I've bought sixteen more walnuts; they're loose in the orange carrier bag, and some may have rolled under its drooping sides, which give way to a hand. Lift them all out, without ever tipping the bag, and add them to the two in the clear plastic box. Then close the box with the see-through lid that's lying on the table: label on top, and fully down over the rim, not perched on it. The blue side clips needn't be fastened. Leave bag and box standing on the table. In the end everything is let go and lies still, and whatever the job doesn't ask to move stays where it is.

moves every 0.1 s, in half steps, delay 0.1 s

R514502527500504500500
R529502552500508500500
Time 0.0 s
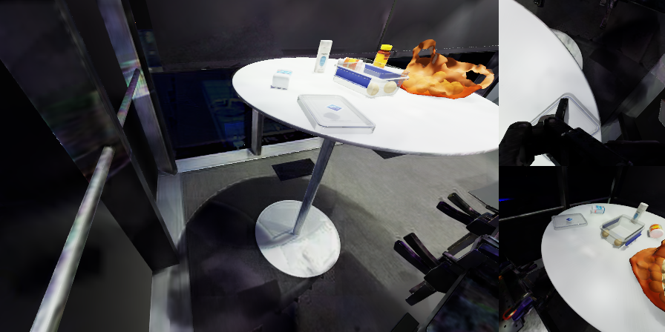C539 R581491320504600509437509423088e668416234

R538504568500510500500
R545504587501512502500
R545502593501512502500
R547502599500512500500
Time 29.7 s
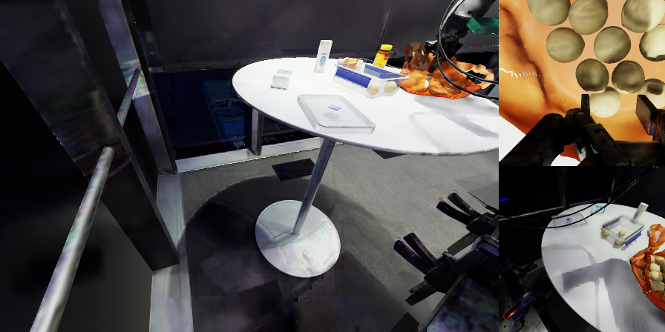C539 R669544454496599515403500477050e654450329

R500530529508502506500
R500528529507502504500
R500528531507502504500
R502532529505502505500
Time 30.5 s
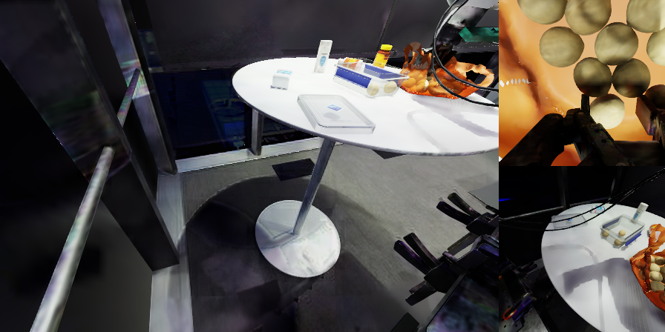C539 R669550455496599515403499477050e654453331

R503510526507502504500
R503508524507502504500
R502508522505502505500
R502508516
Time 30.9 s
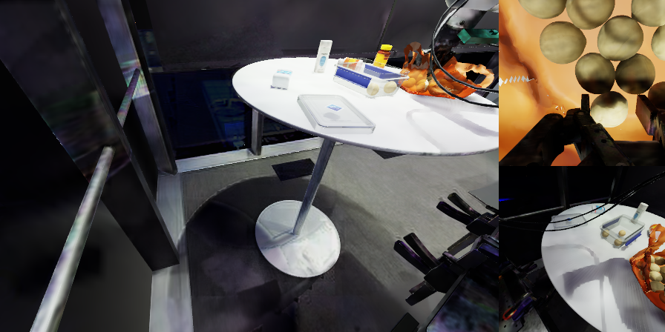C539 R669551457495599516403499477050e654454332

R501504510
R499502504
hold
R498496499
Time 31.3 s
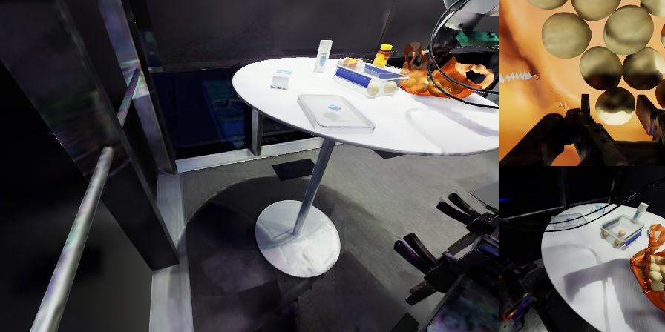C539 R669552459494598518402498478050e655456333

R497496497
R499498496
R499500496
R499500496
R499500496
R499500496
R499500496
R499500496
R499500496
R499500496
R499500496
R499500496
R501500496
R501500496
R501500496500500500460
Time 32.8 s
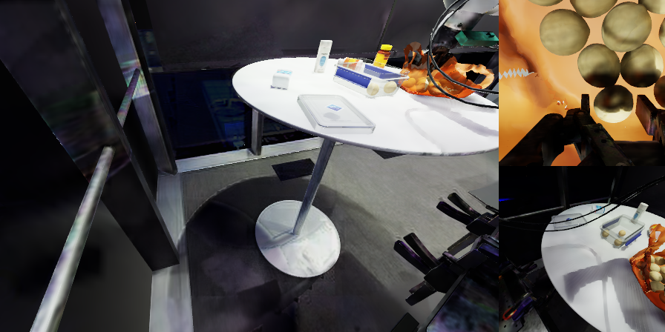C539 R669551459494598518403498478050e655456333

R501500496500500500460
R501498496500500500460
R501498496500500500462
R501498496500500500462
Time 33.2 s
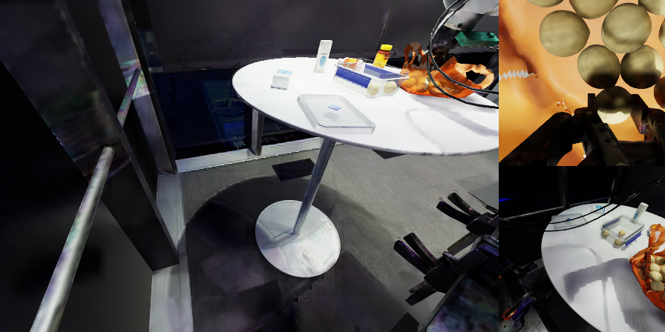C539 R669552459494598518403498478038e655456333

R501498496500500500462
hold
hold
hold
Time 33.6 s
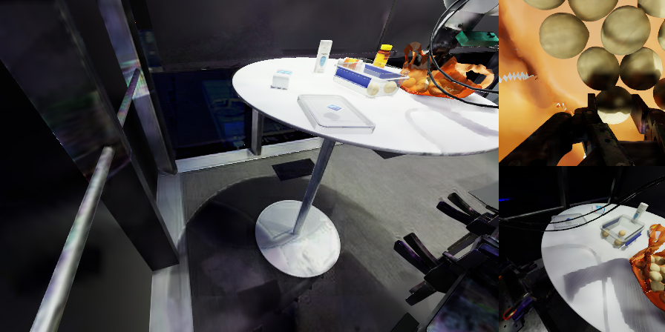C539 R669552458494598518403498478038e655456332

hold
R503458495
R506418490
R507376479500506500490
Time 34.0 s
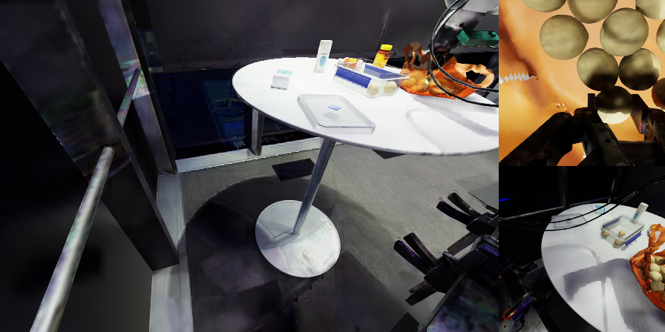C539 R669550458494598518402498478038e655454332

R510352468496514499490
R500344456491524498490
R490348451487534499490
R458368445487540497490
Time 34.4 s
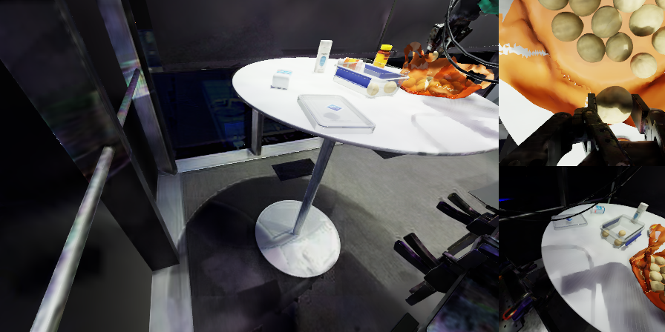C539 R669528456493598519402496483038e654445326

R432388444484546496490
R419426448486544494490
R414458454486542494490
R420480458488538493490
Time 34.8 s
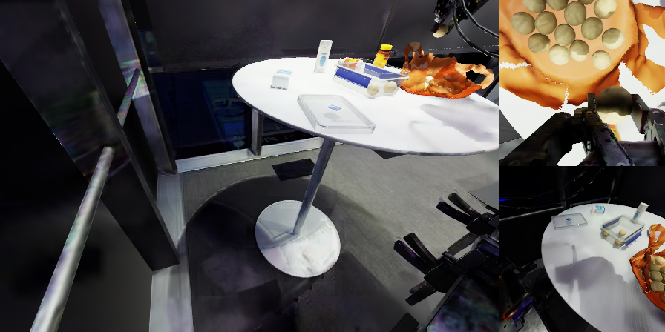C539 R658511449494599515400493502038e650437320

R452494470490530493490
R455498473490530493490
R453500472490532493490
R437498470490536493490
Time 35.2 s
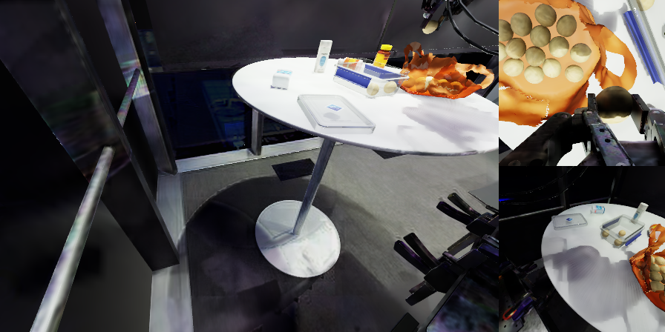C539 R645509445495599512402493516038e645435317

R452498476492528492490
R445496476492528492490
R445496474492530492490
R436496472490534493490
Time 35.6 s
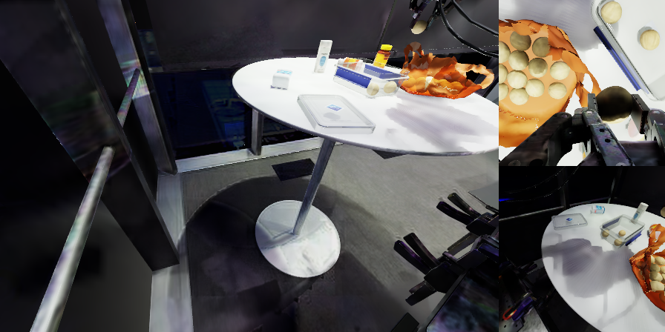C539 R634510442496600509404493528038e641434316

R452496478492528492490
R448502479493528491490
R446508480493528491490
R437516476492532492490
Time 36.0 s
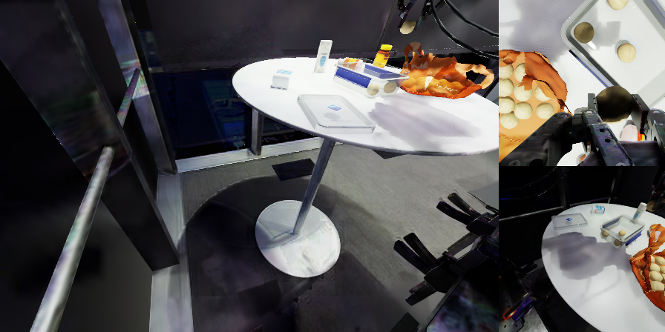C539 R623510438496600506409494540038e637434315

R455514481493524491490
R460532484493524491490
R468552488493526491490
R464570491493528491490
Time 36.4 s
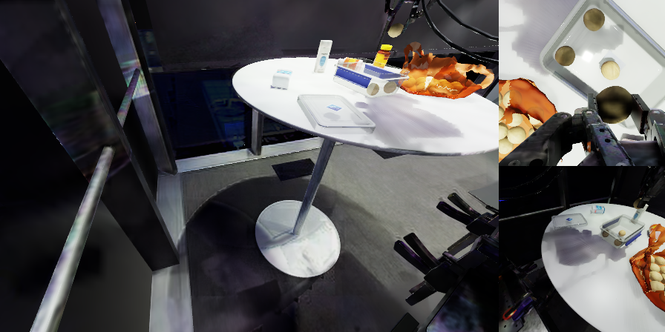C539 R613513435496600503413495549038e634434314

R475558501495522491490
R484570511498518492490
R494580516500516494490
R499590517500514494490
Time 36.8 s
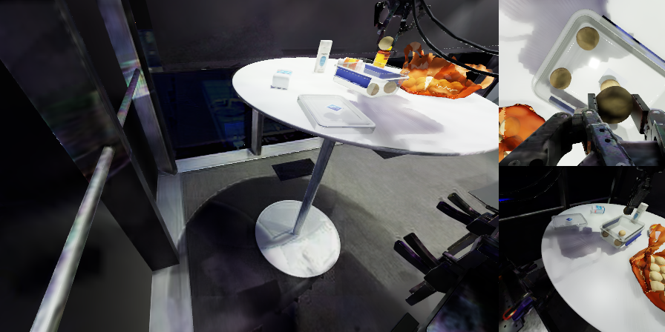C539 R608521432498600499417498556038e631436315

R499576517501512496490
R497570518501510496490
R495558518503508497490
R495552518504508499490
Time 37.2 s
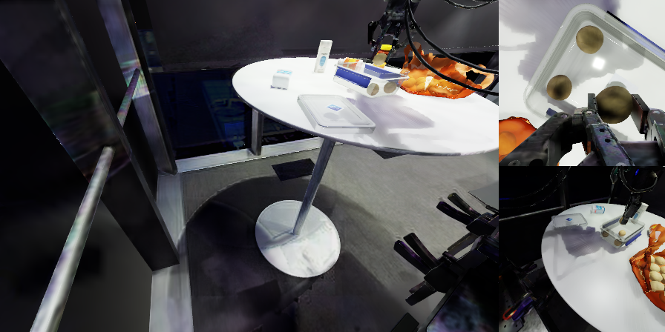C539 R609532432499600499419500559038e630439317

R494546516502506499490
R494540514502506499490
R494534516502506499490
R492532517502506499490
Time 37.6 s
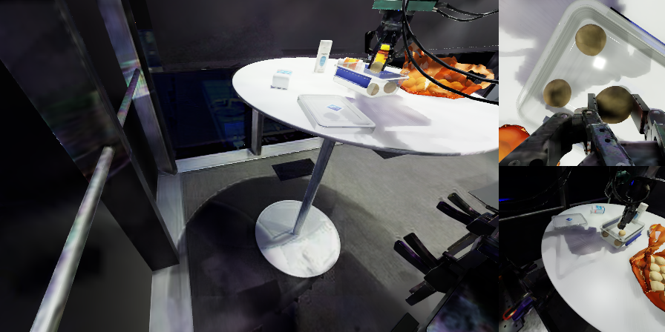C539 R609538432500600499420500559038e629440318

R492530517
R492530517
R492530517
R492524517
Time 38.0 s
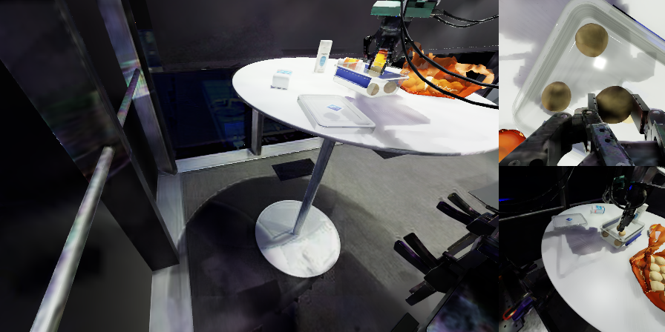C539 R609541432500600499420501560038e629441319

R490518515
R490514515
R490510515
R490510515
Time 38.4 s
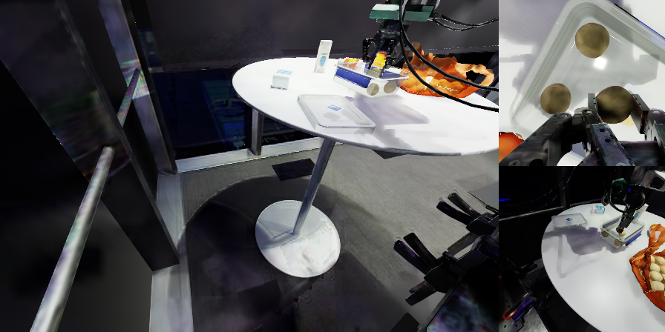C539 R609543432500600499420501560038e629441319

R492510517
R492510515
R494508514
R496504514
R499500511
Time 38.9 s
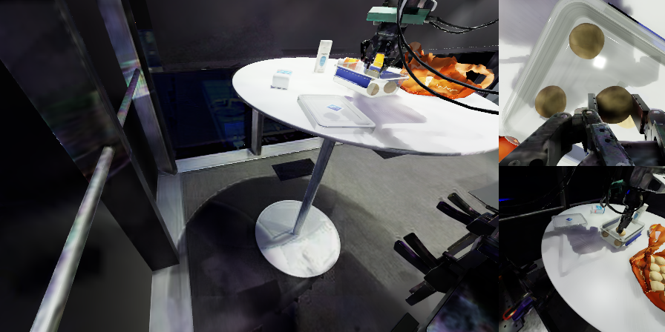C539 R608544433500600500421500561038e628442320

R500498506
R502496501
R504496499
R503498497
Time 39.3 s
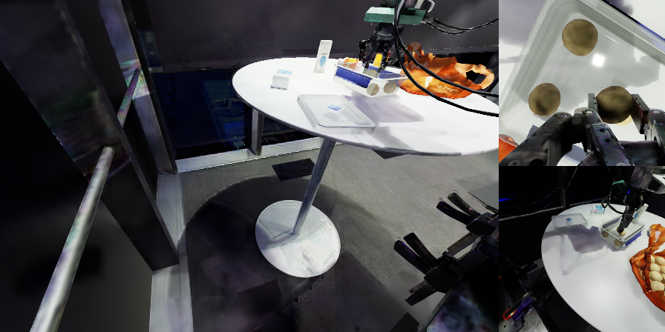C539 R608544434500600500421500562038e628443320

R503498495
R500500494
R500500494
R500500494
R500500494
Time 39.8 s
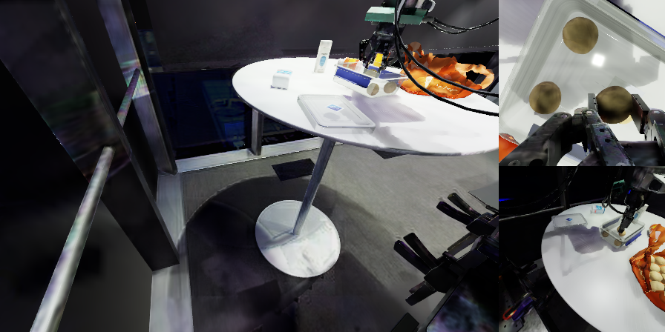C539 R608544434500600500421500562038e628443321

R501498496
hold
hold
hold
R500498500500500500514
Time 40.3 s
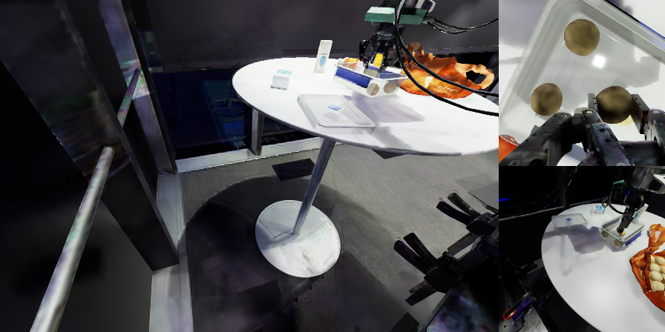C539 R608544434500600500421500562038e628443321

R500498500500498500512
R500498500500498500512
R500498500500498500506
hold
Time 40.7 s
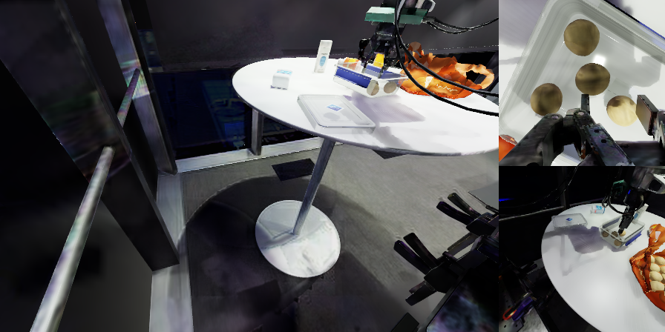C539 R608544434500600500421500562050e628443321

hold
hold
hold
hold
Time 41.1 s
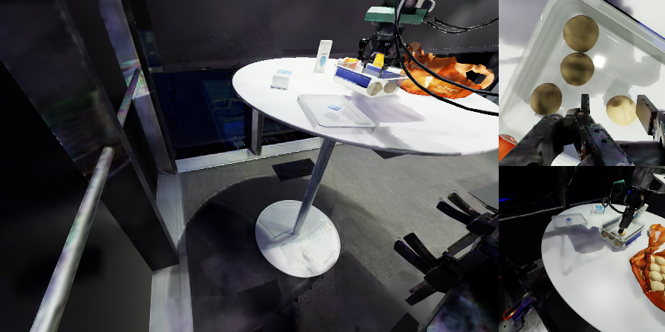C539 R608544434500600500421500561050e628443321

hold
hold
R501456498
R501414498
